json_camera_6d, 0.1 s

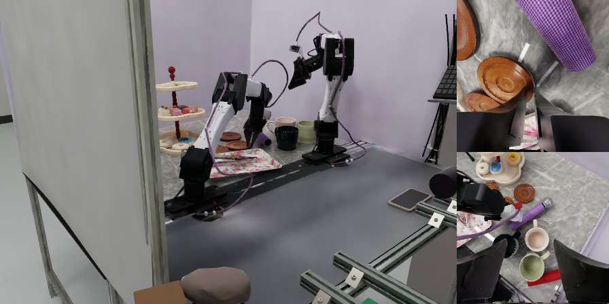R 267 -292 1653, -85 35 40, 28 -35 89, 87. L 94 -37 1640, -6 75 66, 92 30 -26, 11. Camera 583, 0 -93 -36
{"right": {"position": [0.267, -0.292, 1.653], "rotation": [-0.454, -0.869, -0.197, 0.279, -0.348, 0.895], "gripper": 0.087}, "left": {"position": [0.094, -0.037, 1.640], "rotation": [0.394, -0.586, 0.707, 0.917, 0.298, -0.264], "gripper": 0.011}}

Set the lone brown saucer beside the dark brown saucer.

{"right": {"position": [0.267, -0.292, 1.653], "rotation": [-0.453, -0.869, -0.197, 0.279, -0.349, 0.895], "gripper": 0.087}, "left": {"position": [0.093, -0.040, 1.641], "rotation": [0.395, -0.595, 0.700, 0.918, 0.290, -0.271], "gripper": 0.000}}
